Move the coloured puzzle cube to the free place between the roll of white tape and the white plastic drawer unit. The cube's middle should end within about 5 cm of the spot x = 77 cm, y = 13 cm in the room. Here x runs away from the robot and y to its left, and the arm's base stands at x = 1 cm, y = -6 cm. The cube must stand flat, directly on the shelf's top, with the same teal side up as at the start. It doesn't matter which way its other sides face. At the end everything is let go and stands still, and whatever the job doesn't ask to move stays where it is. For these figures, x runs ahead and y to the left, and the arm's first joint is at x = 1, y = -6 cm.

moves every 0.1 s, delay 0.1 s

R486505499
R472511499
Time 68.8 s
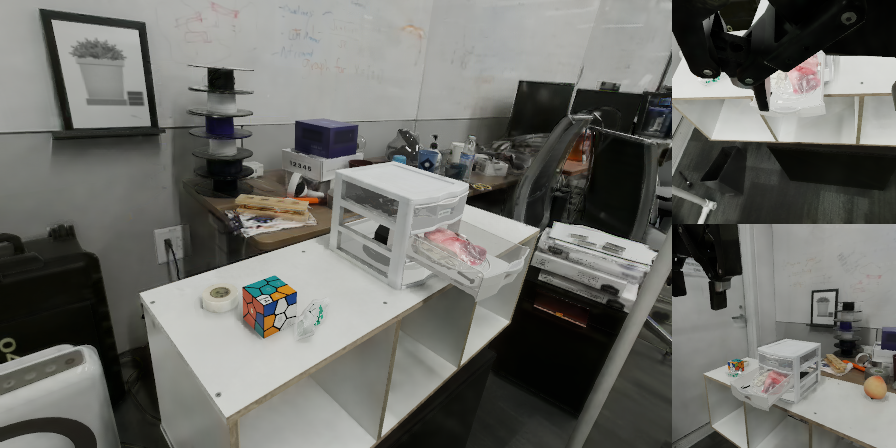C524 R623504368474596493437477425088e677437259

R451518498501501499500
R436523496502502499500
R423528495502503498500
R417531493503503498500
R414532493503504498500
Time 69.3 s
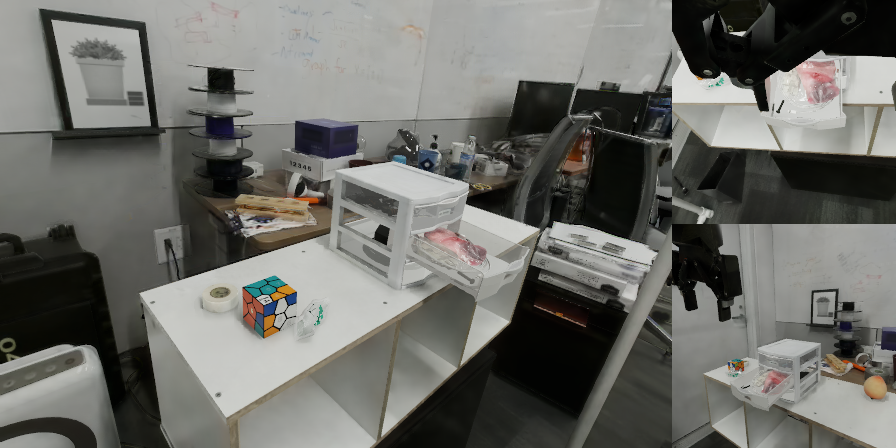C524 R604511367476597496437481425088e674434263

R413533494503504498500
R413533494503505498500
R413533495503505498500
R413534495503505498500
R412533496503505498500
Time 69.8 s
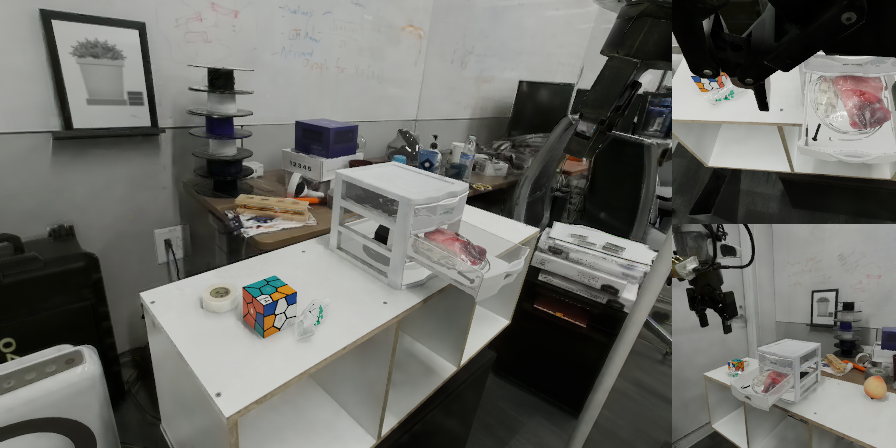C524 R572523363479598503434488426088e662429274

R410532498503505498500
R409533499503505497500
R408534501503505497500
R409536502503505496500
R408538504503504497500
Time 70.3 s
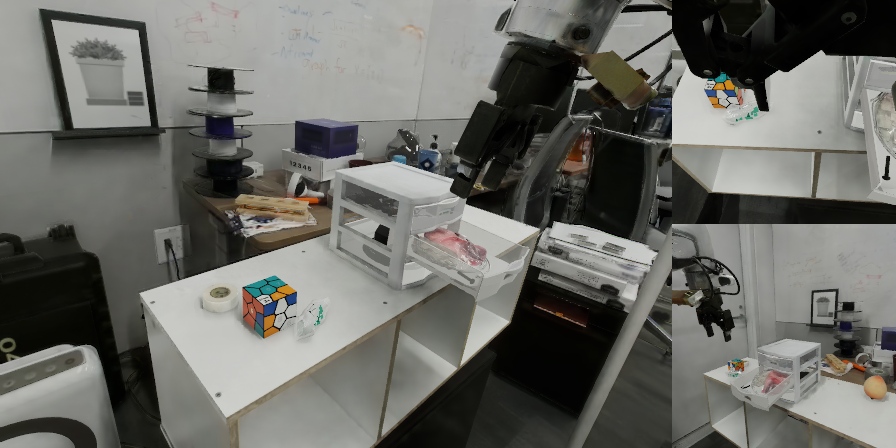C524 R541536359481598509431493428088e641428287

R408539504503504497500
R408541505503504497500
R407542506503504497500
R411542508502503498500
R415543509502503499500
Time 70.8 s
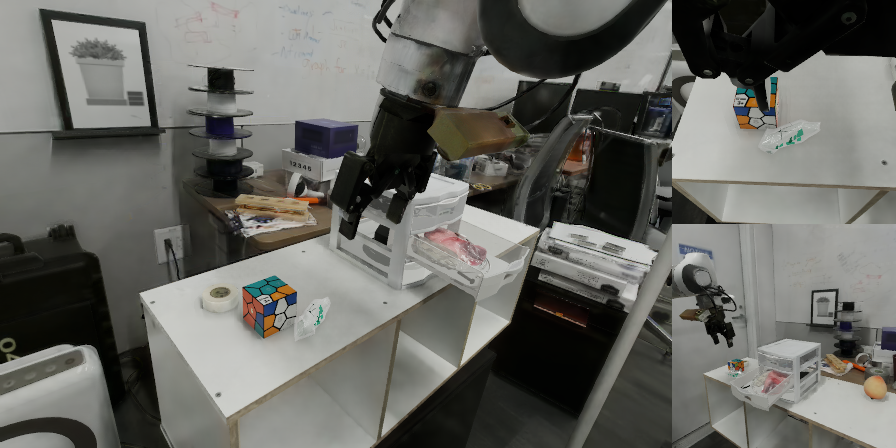C524 R510550357485598513429498430088e617436301

R427541511
R438538513
R453531514
R464525515
R478514513
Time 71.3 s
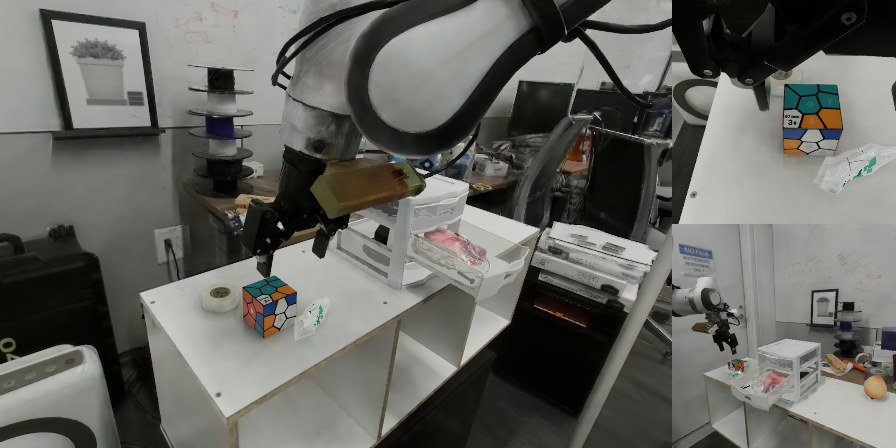C524 R488564358484598513428498431088e598449309

R487506511
R494500508502501498500
R497498506502501498500
R499498504502501498500
R500498504501501497500
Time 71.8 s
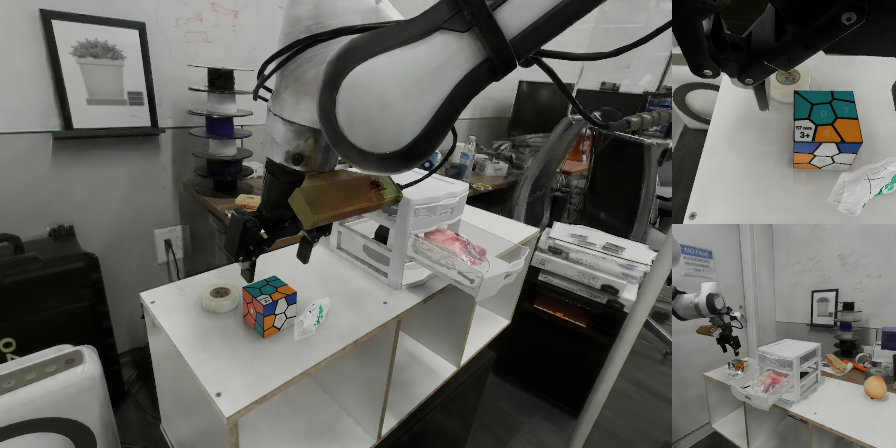C524 R483567360484598514428498431088e594454311

R501499503501501497500
R500500502
hold
hold
hold
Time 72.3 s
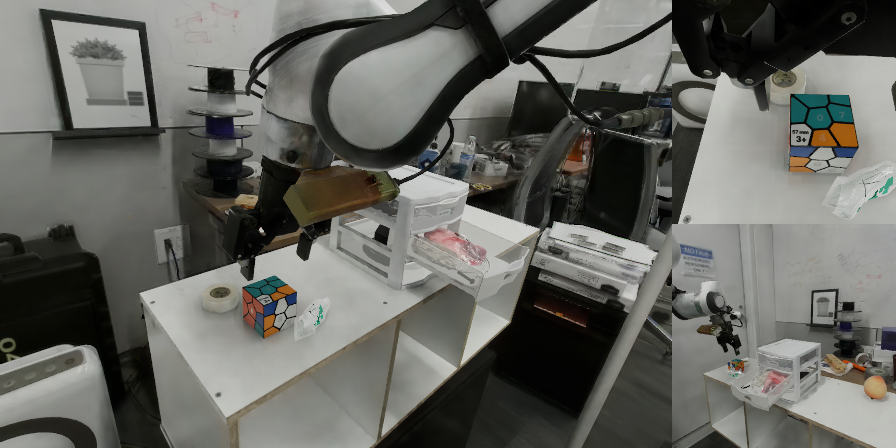C524 R483567361486598515427500431088e593454311

hold
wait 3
R499509502
R498519505500501500500
R496530507
R493537509
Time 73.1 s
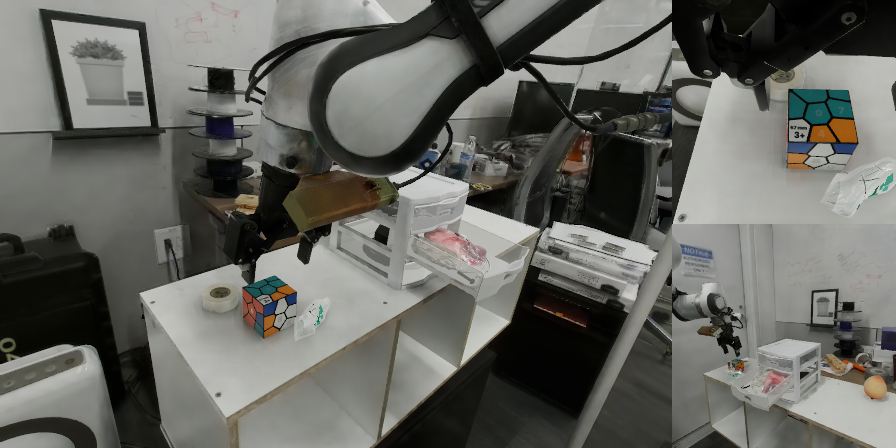C524 R484569362488598515427501432088e592456311

R490536509
R488534508501501503500
R488527507501501503500
R489521506501500503500
R490512504501500503460
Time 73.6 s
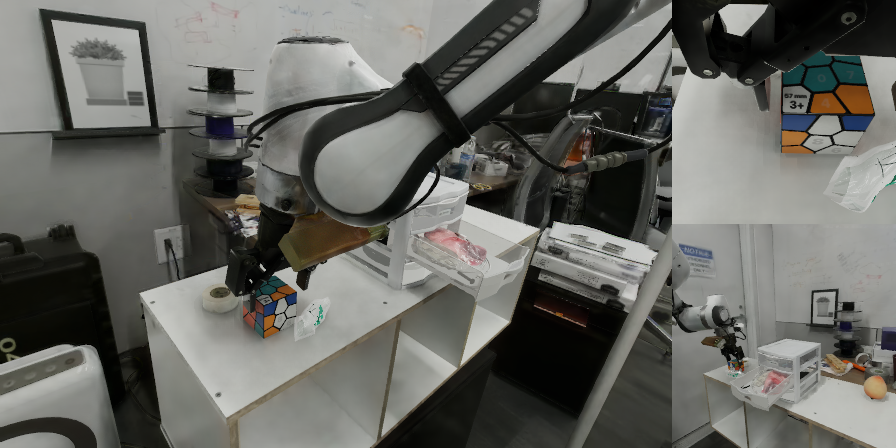C524 R483582364489598514426502433088e588462314

R491505503501500503460
R493501503501500503460
R494500502501500503460
R495500502501500503460
R496501502501500503460
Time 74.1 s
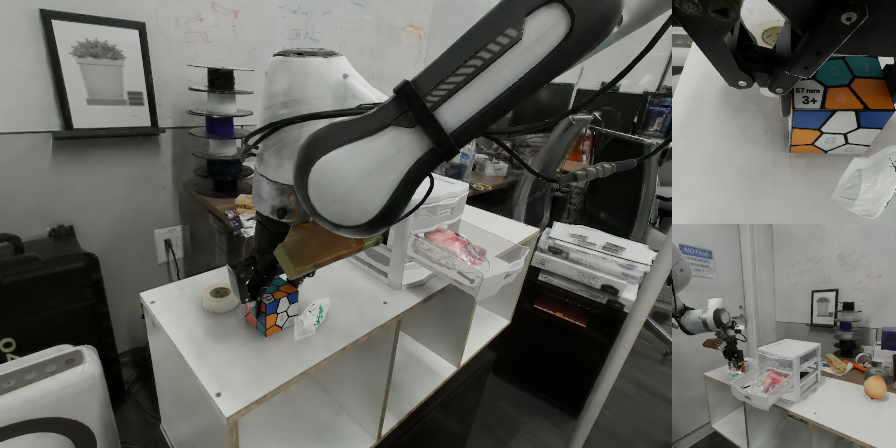C524 R482584364489598515426501433058e586465314

R496501501500500502460
R498501500500500502460
hold
hold
R502501499
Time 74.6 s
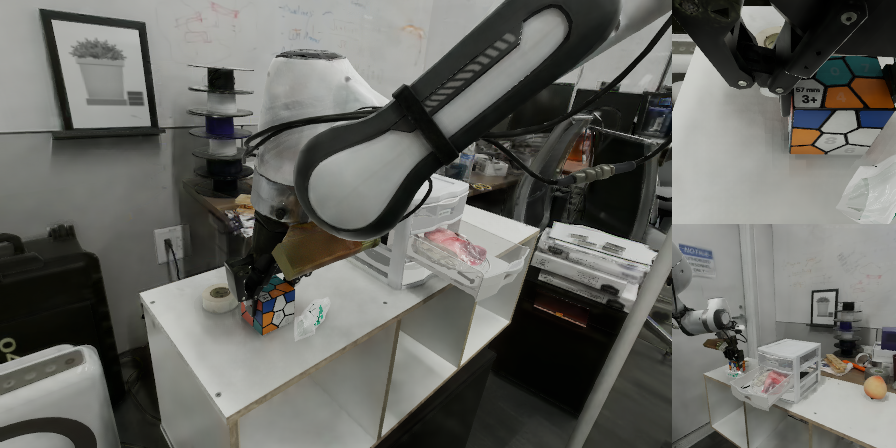C524 R480584365486598515426500433058e586465315

R502501499
R503492500
R503483500
R504470505
R505457510
R507460509
R508470505
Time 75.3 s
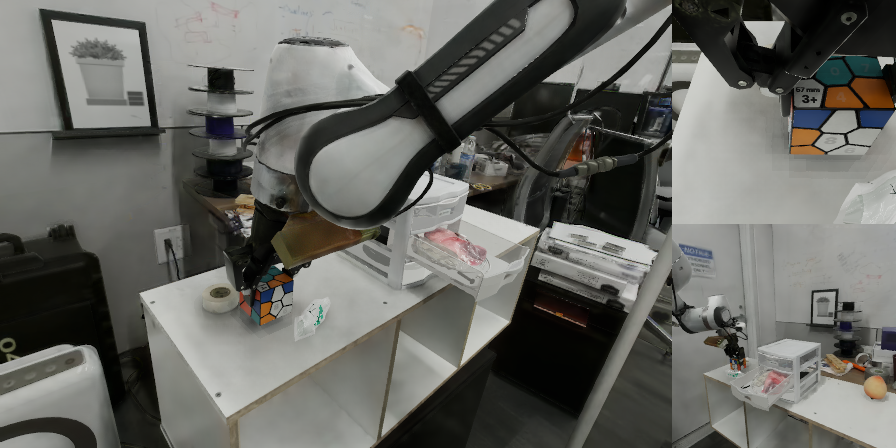C524 R479579367484597517426500433058e587464314

R508481500498499497490
R507490496498498497490
R507492496497498497490
R506492496498498497490
R505492496498498498490
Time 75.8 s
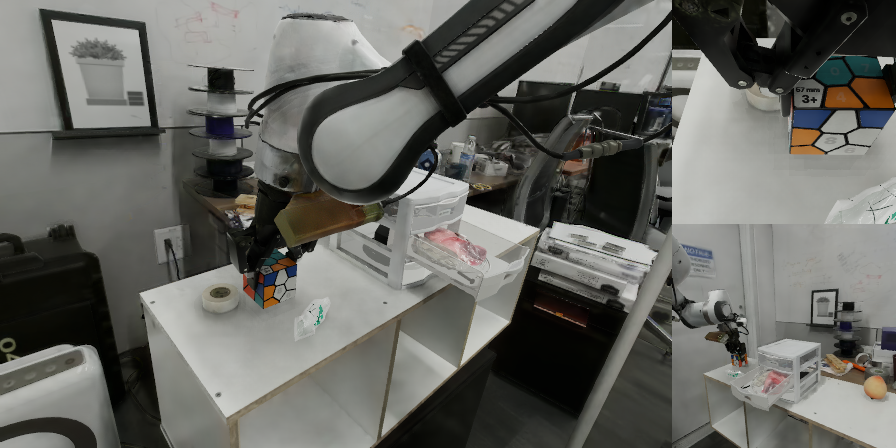C524 R481575368485597517425500434058e589461314

R502492497
R501495498
R500498498
hold
R500502500
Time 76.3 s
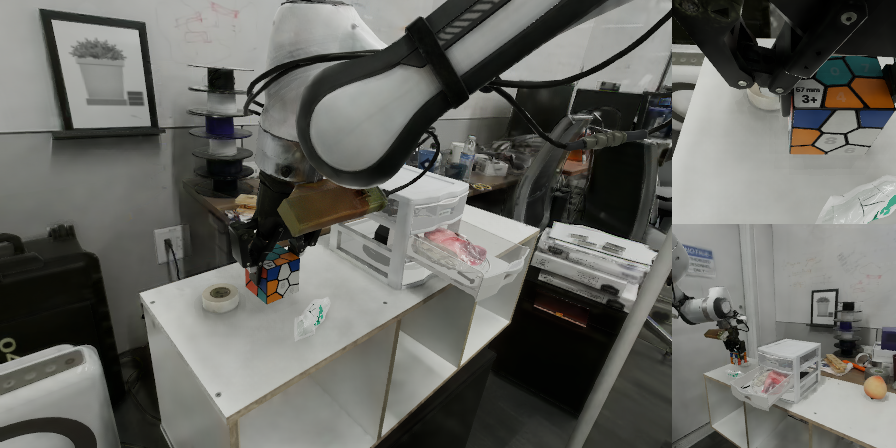C524 R481572368487598515426501432058e590460314

R500502500
R500502501
R500502501
hold
hold
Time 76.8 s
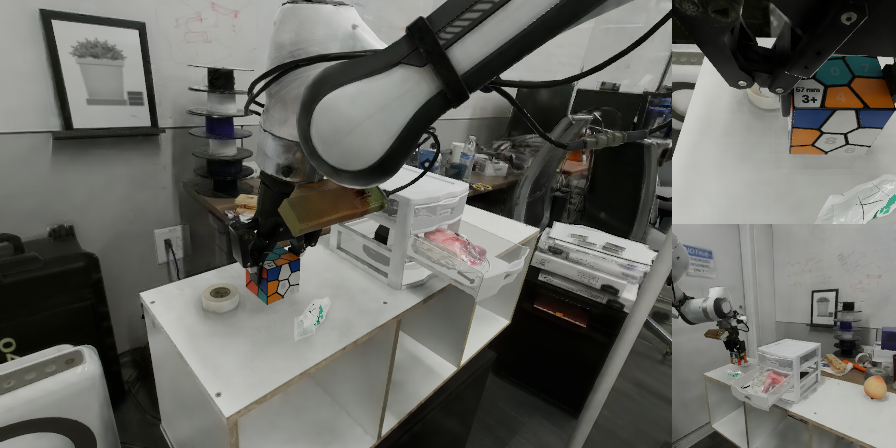C524 R482572368487598515426500433058e590460314

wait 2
R502499511500503500490
R505498522500506500490
R508497536500511500490
R510495547500515500490
R510498555501520500490
R509502558501523500490
R506510554501521500490
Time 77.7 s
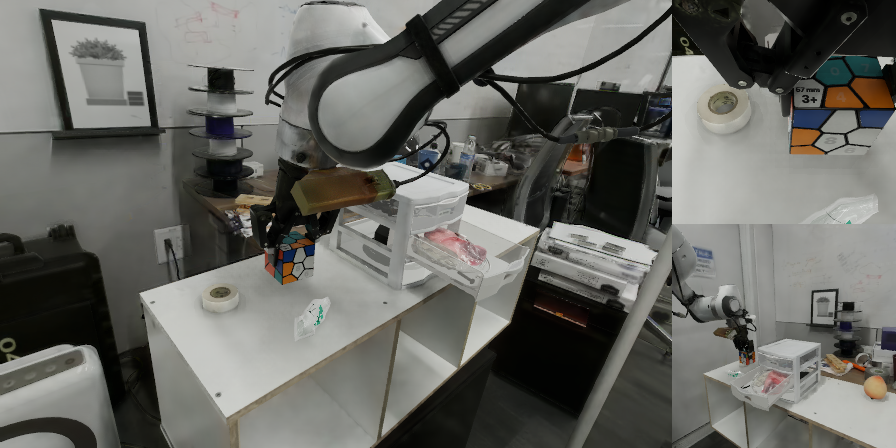C524 R487571381488598516418499443058e591461318

R504517550501519500490
R500524540501513500490
R498528532501509500490
R495527521502506500490
R494525515502504500490
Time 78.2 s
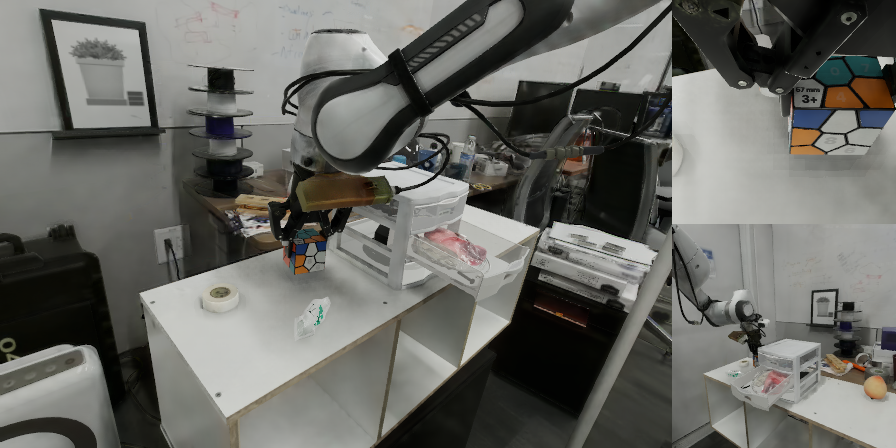C524 R491577395491598517410499456058e589468323

R492518511502503500490
R491513510503503501490
R491507510503503501490
R492503509503503502490
R492501509503503502490
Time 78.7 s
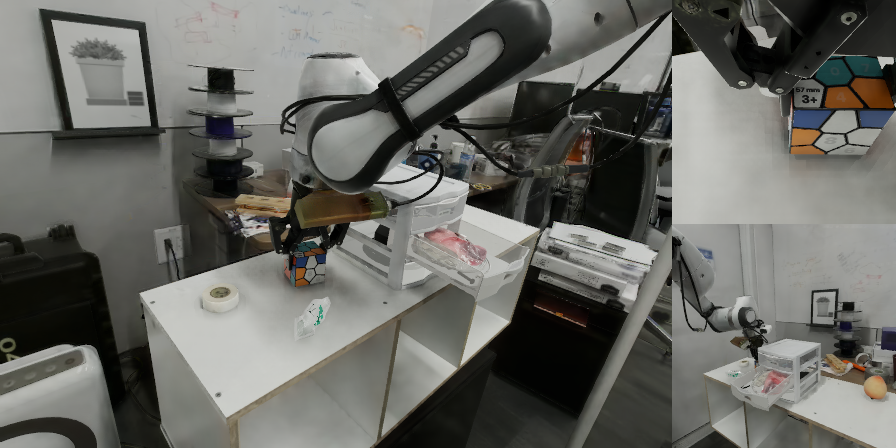C524 R491583396493598516410500457058e587472324

R493501509503503501490
R493501508503503501490
R493502508503503501490
R494502507503503501490
R495502505
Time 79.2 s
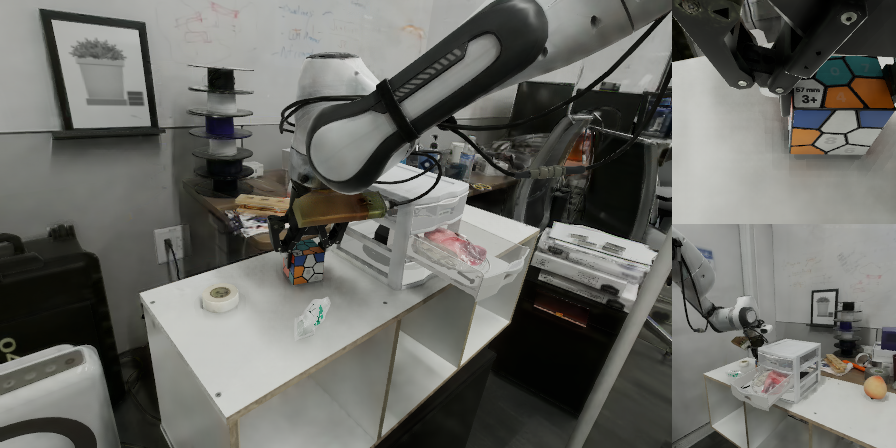C524 R490583398492598517409500458058e587473324

R497501502
hold
hold
hold
hold
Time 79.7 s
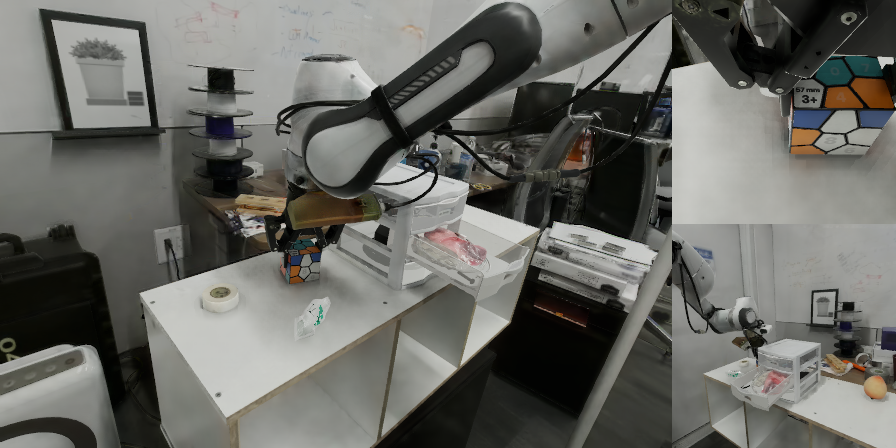C524 R489583399492598519409500460058e586474324

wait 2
R501500500500500500530
R501500500500500500530
R501500500500500500530
R502500500499500500522
R501500499499500500513
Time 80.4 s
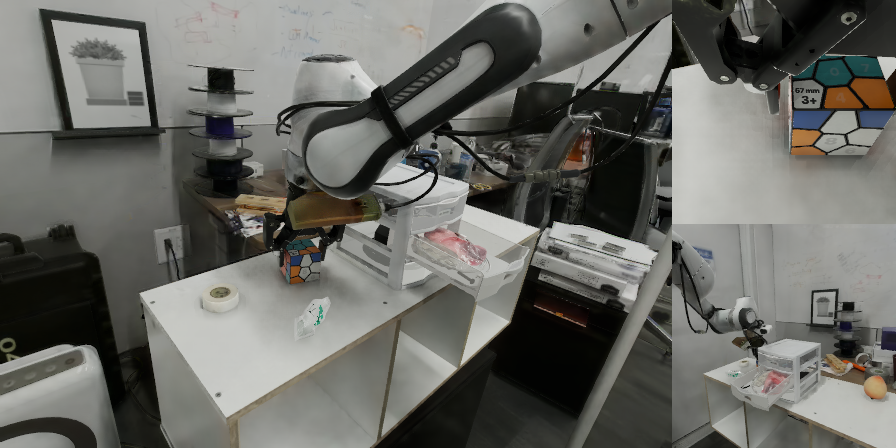C524 R489584399492598519409500460079e586474324

hold
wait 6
R500500498
R501489498
R501478498
R502464496
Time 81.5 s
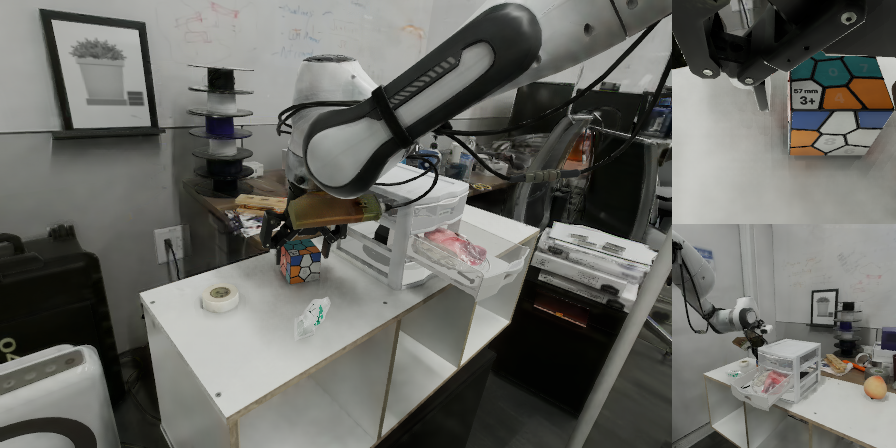C524 R489583399491598519408500460088e586474324

R504451493
R507445489
R510445485
R512452482
R514459480
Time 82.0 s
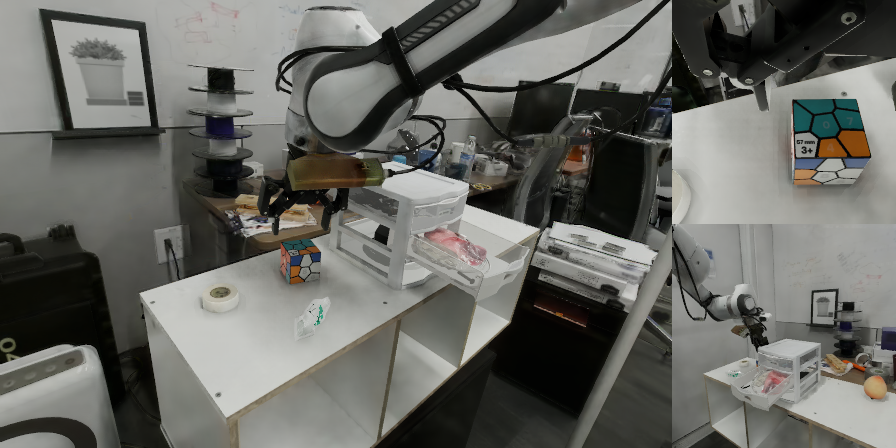C524 R488568398490598520408499460088e589467322

R512473482
R511485486
R509494490
R508498492
R507498493
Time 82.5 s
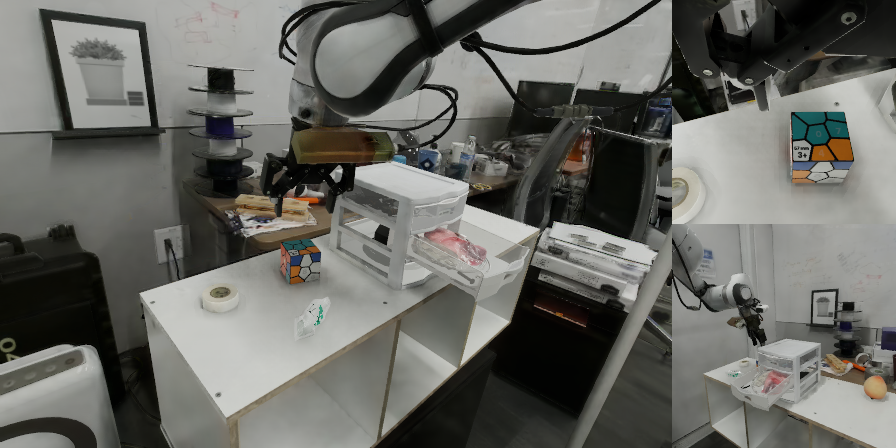C524 R490560395491598519408499460088e592461319

R506496495
R504495497
R503495499
R502498501
hold
